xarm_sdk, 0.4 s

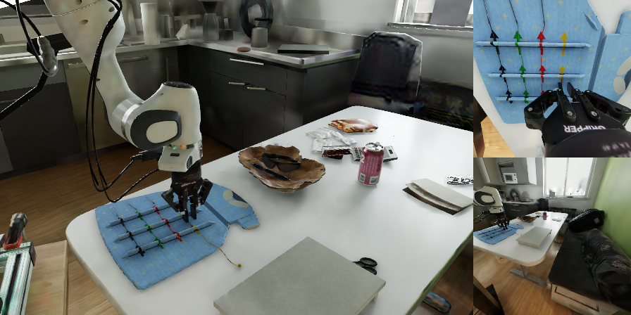R 440 263 25, 1 -1 -100, 98 22 0, 20. Camera 277 -510 572, 32 84 -44, 93 -36 0
arm.set_servo_cartesian([440.2, 262.8, 25.4, 179.8, 0.5, 102.5])
arm.set_gripper_position(194)

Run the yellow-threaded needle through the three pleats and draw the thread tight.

arm.set_servo_cartesian([436.9, 243.7, 35.4, 180.1, 0.0, 102.7])
arm.set_gripper_position(191)
